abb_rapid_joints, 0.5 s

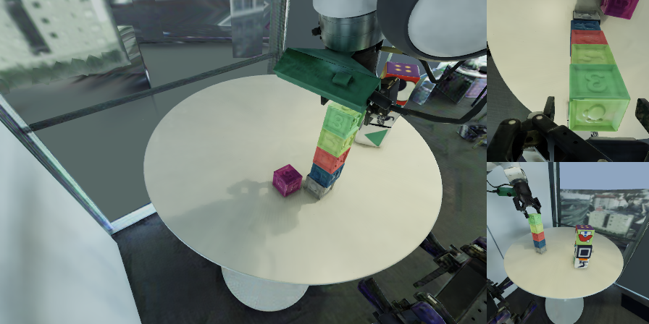R joints 13 -1 3 -125 -24 119 113, 517 65 253, 5 -36 -93, 99 17 -1, 88. Camera 294 433 518, 59 -35 -72, -53 -85 -2
MoveAbsJ [13.4,-0.5,3.1,-125.1,-23.9,119.0,113.1], vmax, fine, tool0;
g_MoveTo 88.0;

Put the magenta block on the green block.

MoveAbsJ [13.9,-3.4,4.7,-110.7,-21.6,102.0,109.9], vmax, fine, tool0;
